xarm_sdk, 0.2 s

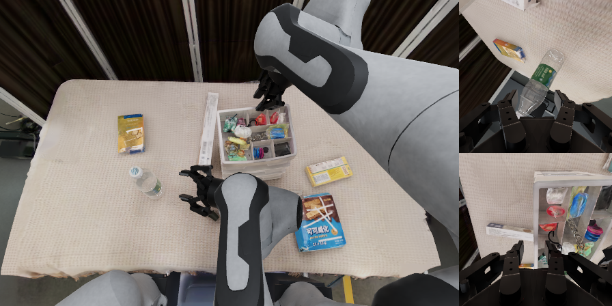R 537 -85 272, -5 34 -94, -99 -17 0, 34. L 313 115 168, 26 84 -47, -87 -1 -50, 58. Camera 146 -14 849, 37 1 -93, 5 -100 1
right.set_servo_cartesian([537.5, -84.9, 272.0, -179.7, 20.0, -80.3])
right.set_gripper_position(337)
left.set_servo_cartesian([313.4, 114.7, 168.1, -133.2, 46.8, -51.4])
left.set_gripper_position(576)

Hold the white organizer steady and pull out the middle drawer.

right.set_servo_cartesian([537.3, -84.7, 272.1, -179.7, 20.1, -80.2])
right.set_gripper_position(341)
left.set_servo_cartesian([298.8, 82.2, 171.2, -139.7, 32.7, -44.4])
left.set_gripper_position(519)
